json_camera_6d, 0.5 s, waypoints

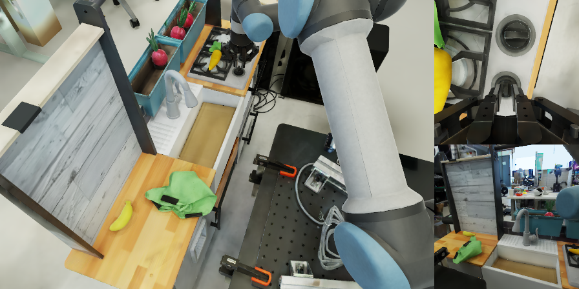R 82 -295 1155, 0 55 83, 99 11 -8, 16. Camera 1227, 0 -55 -83
{"arm": {"position": [0.082, -0.295, 1.155], "rotation": [0.138, -0.826, 0.547, 0.990, 0.114, -0.079], "gripper": 0.016}}

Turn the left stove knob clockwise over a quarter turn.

{"arm": {"position": [0.081, -0.292, 1.158], "rotation": [0.807, -0.491, 0.327, 0.590, 0.671, -0.448], "gripper": 0.016}}
